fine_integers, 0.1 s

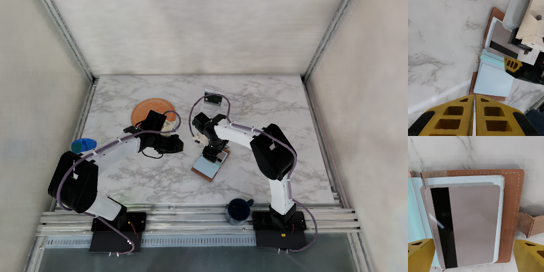R 289 -75 28, 11 -9 -99, 84 -53 14, 65. L 268 74 97, 17 -61 -78, -20 -79 58, 0. Camera -173 -10 954, 51 -1 -86, -1 -100 1
28851,-7509,2813,26352,14466,778,6528,26849,7405,9733,24782,-1803,2936,0

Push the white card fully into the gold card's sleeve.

29252,-7501,3016,26354,14405,749,6590,26849,7404,9733,24778,-1810,2950,0
